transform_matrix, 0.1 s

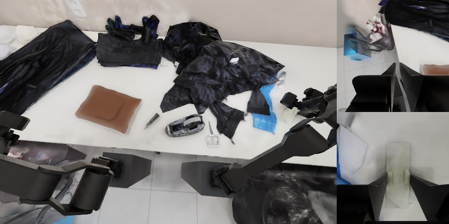R 360 -630 16, 23 -16 -96, -53 -85 1, 43. L 52 493 229, 10 49 -87, 98 -19 0, 9. Camera 39 -2 667, 36 2 -93, 9 -100 1
right matrix: 0.814 -0.533 0.233 0.360 -0.508 -0.846 -0.161 -0.630 0.283 0.013 -0.959 0.016; gripper: 0.043
left matrix: 0.168 0.981 0.099 0.052 0.849 -0.195 0.491 0.493 0.500 0.001 -0.866 0.229; gripper: 0.009

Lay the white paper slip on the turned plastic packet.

right matrix: 0.811 -0.533 0.242 0.361 -0.508 -0.846 -0.162 -0.629 0.291 0.009 -0.957 0.034; gripper: 0.000
left matrix: 0.168 0.981 0.099 0.052 0.849 -0.195 0.491 0.493 0.500 0.002 -0.866 0.229
